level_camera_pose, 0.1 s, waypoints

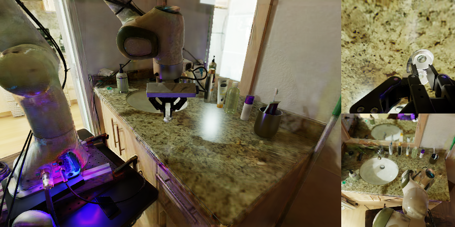R -5 290 571, 0 97 24, -100 0 0, 20. Camera 384, 1 45 89, 100 -2 0
R499573393500597524400500500020

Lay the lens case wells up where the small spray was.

R505585387500597524400500498000
